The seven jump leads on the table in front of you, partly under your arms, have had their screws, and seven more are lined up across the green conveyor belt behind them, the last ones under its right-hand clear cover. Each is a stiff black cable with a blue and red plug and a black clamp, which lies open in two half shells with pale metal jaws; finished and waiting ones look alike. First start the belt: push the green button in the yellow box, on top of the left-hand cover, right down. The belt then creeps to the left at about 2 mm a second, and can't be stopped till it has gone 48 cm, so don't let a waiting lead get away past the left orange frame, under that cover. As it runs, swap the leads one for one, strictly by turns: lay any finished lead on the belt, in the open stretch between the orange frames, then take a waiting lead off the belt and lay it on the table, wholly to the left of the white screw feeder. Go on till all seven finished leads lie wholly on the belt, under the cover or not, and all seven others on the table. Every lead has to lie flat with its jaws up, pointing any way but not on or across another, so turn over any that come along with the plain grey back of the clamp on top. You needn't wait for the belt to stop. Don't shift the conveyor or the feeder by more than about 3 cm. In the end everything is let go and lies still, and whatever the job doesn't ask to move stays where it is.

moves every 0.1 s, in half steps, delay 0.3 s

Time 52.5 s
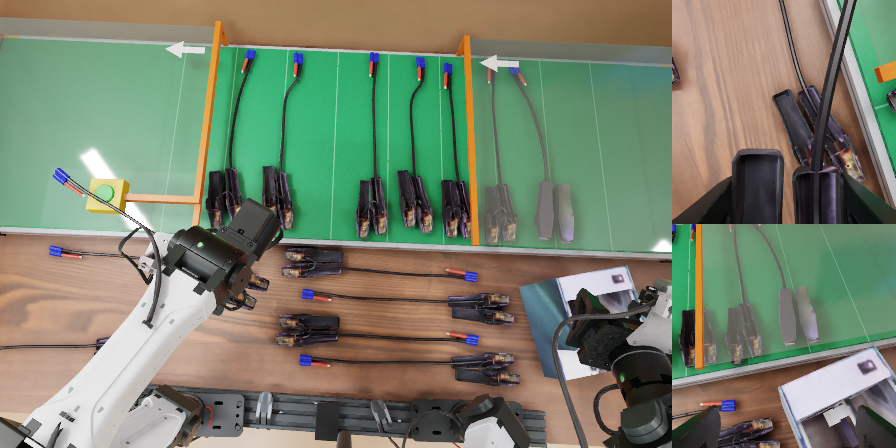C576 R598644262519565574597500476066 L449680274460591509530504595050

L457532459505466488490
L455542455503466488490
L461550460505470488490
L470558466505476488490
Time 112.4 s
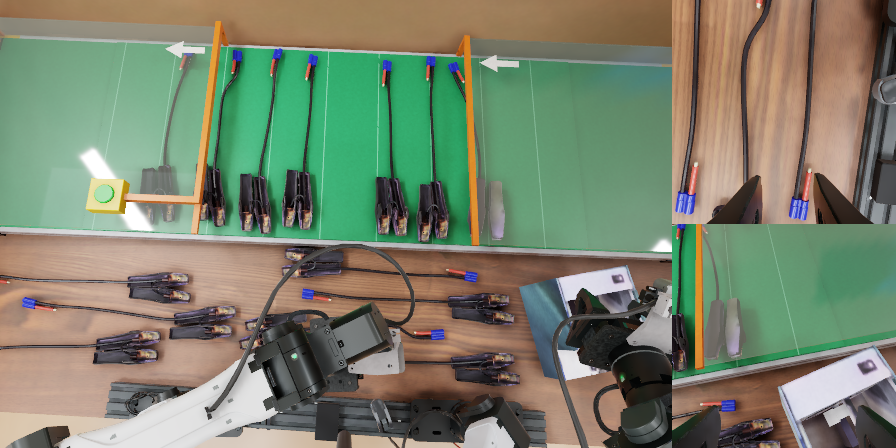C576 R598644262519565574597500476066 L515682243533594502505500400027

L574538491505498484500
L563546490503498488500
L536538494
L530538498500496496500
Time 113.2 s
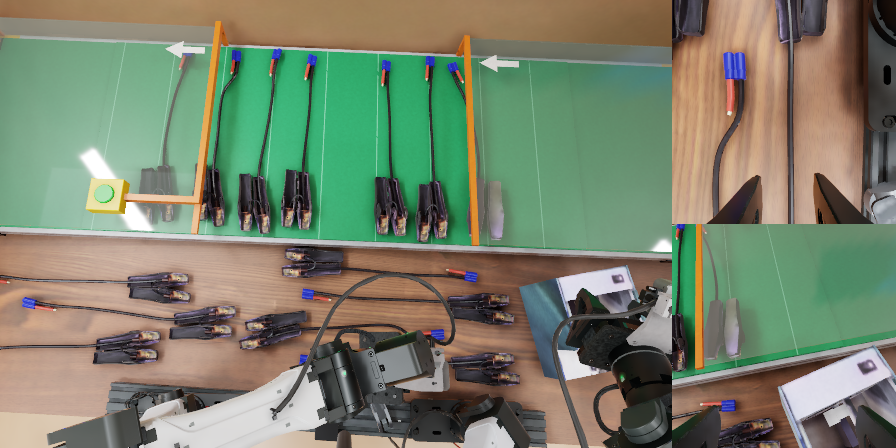C576 R598644262519565574597500476066 L536691239549587502501502400027

L508530503
L506530506
L504528506
L504526506
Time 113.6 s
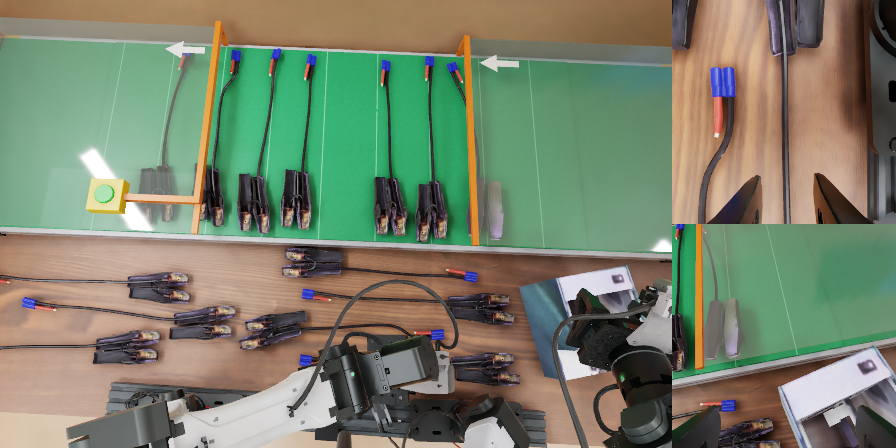C576 R598644262519565574597500476066 L538695237550586502499502400027

L504524506
L504524506
L504522506
L502516506
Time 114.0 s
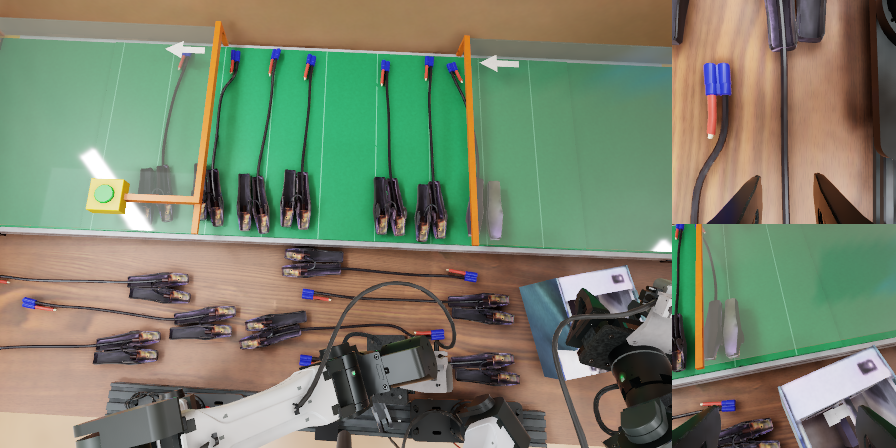C576 R598644262519565574597500476066 L538698237550587501499502400027

L504512508
L504510508
L504510508
L504510508
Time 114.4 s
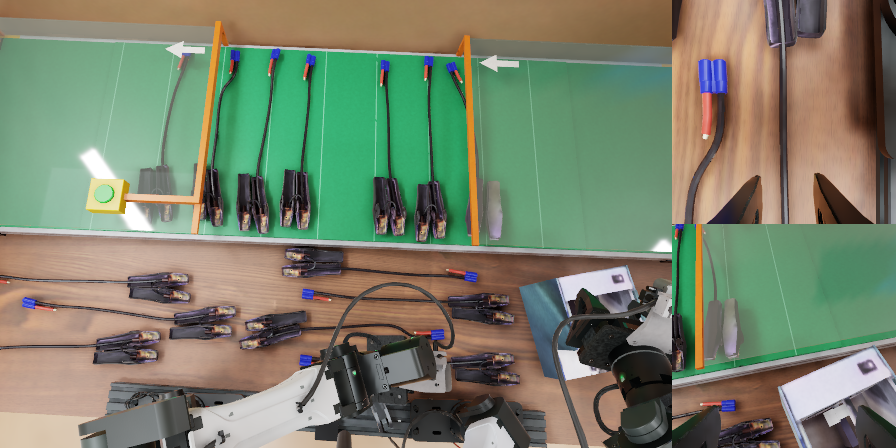C576 R598644262519565574597500476066 L538700237550587501499502400027

L502510506
L500506506
L500502506
L500500504
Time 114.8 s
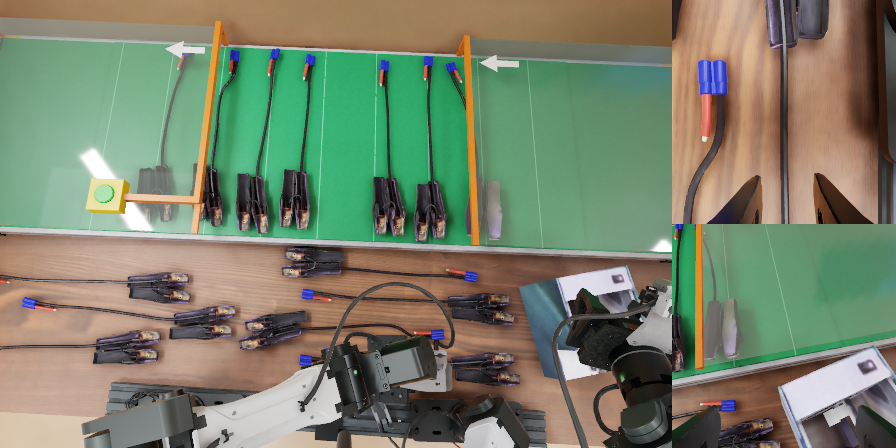C576 R598644262519565574597500476066 L539701237550587501500501400027

hold
hold
hold
hold
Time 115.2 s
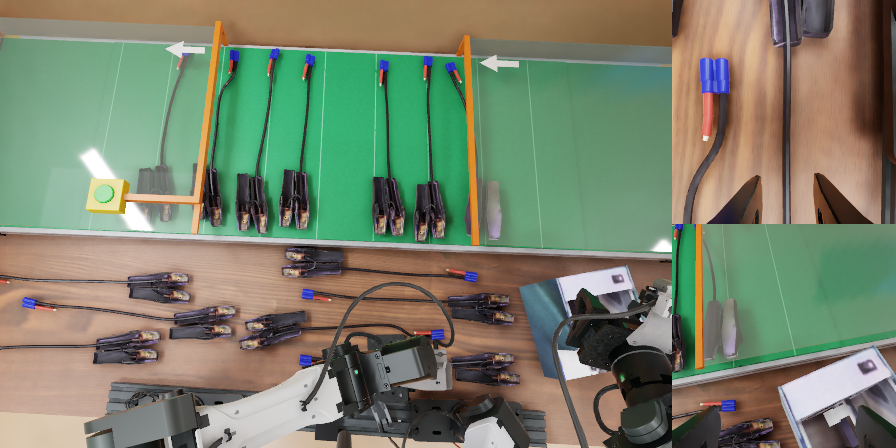C576 R598644262519565574597500476066 L539701238549587502501502400027

L500518500500500498500
L500532500
L492536499
L490534499
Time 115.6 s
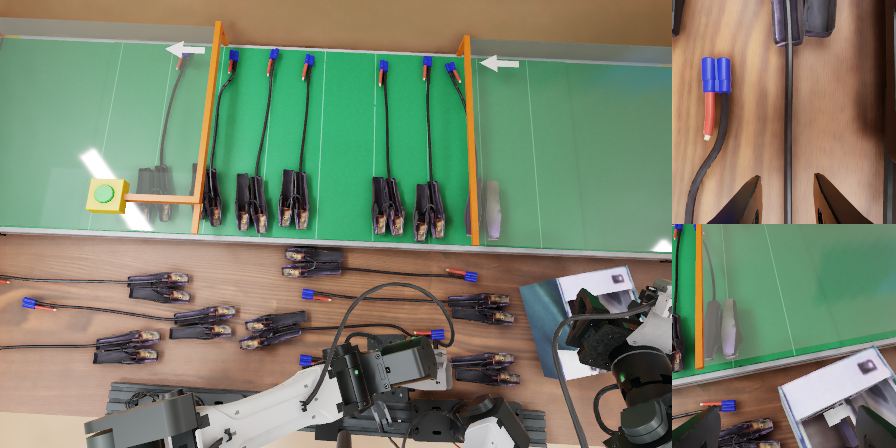C576 R598644262519565574597500476066 L540701238551586503502503400027

L496524500
L498522500
L494522500
L496520500
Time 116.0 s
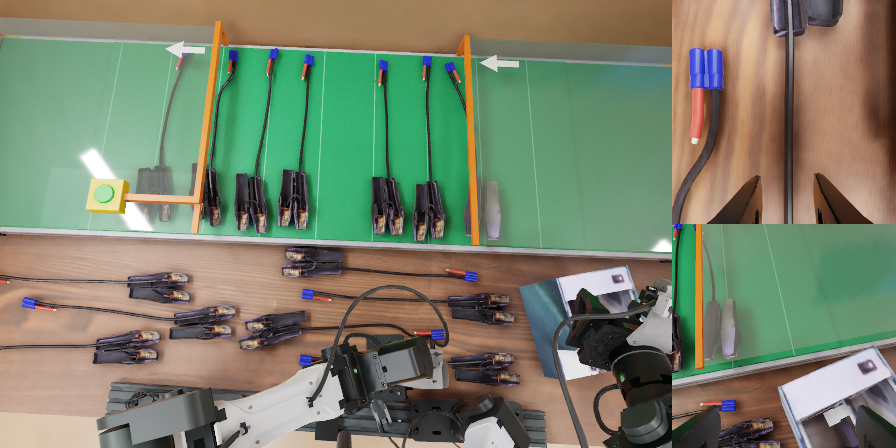C576 R598644262519565574597500476066 L539706238551586503502503400027

L496518500
L496516500
L496514500
L496512500
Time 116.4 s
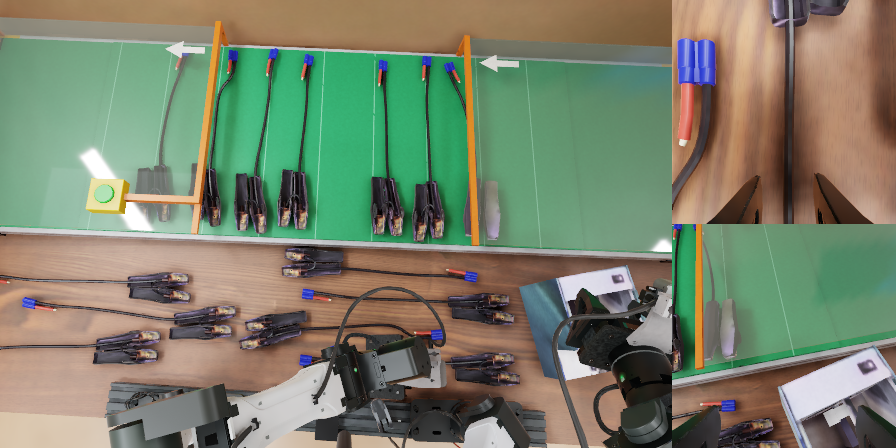C576 R598644262519565574597500476066 L539710238551586503502503400027

L496508500
L496506500
hold
hold
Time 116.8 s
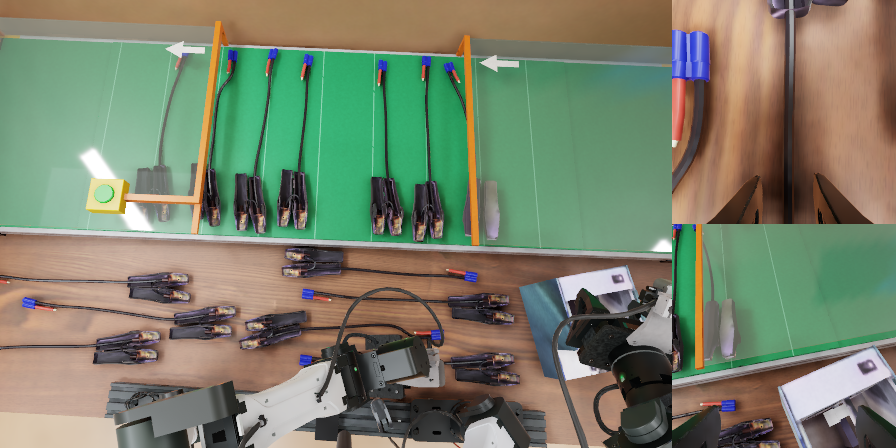C576 R598644262519565574597500476066 L539712238550586503502502400027

hold
L498504500
L498506500
L498506502
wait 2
L498504502
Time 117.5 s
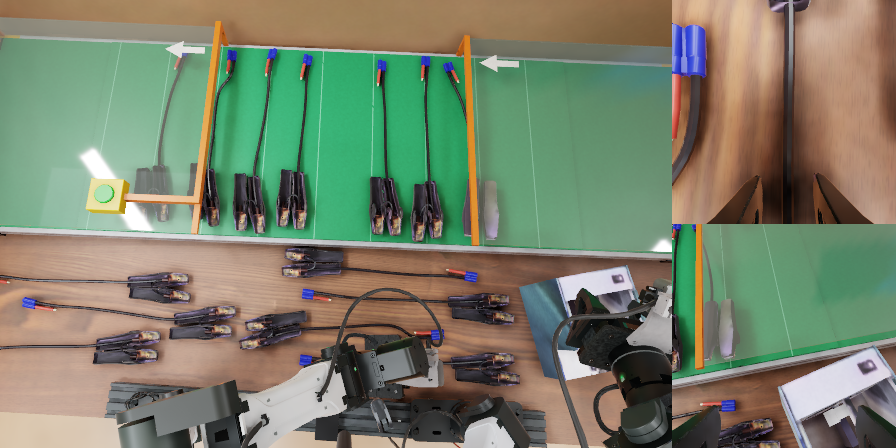C576 R598644262519565574597500476066 L539712238550586503502502400027

L498504502
L498504502
L498504500
hold
L498504500
L498502500
hold
L498502498
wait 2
L496502500498500500474
L496502500500500500474
L502492500500500498493
L508482503502500496495
